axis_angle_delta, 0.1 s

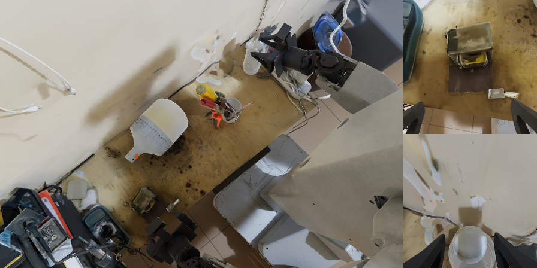R 419 -155 156, 89 19 -41, 20 -98 -1, 50. L 258 390 76, 67 4 -74, 3 -100 -3, 88. Camera 241 255 970, 14 -14 -98, -70 -71 0

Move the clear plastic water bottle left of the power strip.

right position: 0.2 0.0 0.0; rotation: -0.83 0.08 0.55 0.5; gripper: 4.5
left position: 0.0 0.0 0.0; gripper: 9.0
